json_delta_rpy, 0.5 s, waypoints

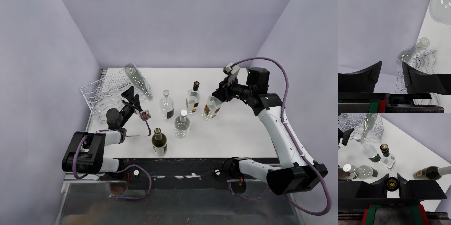R 330 -189 280, 65 60 -45, 68 -73 1, 27. L 376 219 214, 83 -55 13, 4 -18 -98, 67. Camera -112 44 853, 50 -1 -87, -1 -100 0

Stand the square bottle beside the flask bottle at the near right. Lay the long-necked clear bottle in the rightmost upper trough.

{"right": {"position": {"x": -12.6, "y": -68.1, "z": 48.1}, "rotation": {"roll": 4.1, "pitch": -5.2, "yaw": -27.5}, "grip": 0.00}, "left": {"position": {"x": -17.2, "y": 0.3, "z": -31.5}, "rotation": {"roll": -16.6, "pitch": 20.2, "yaw": 7.2}}}
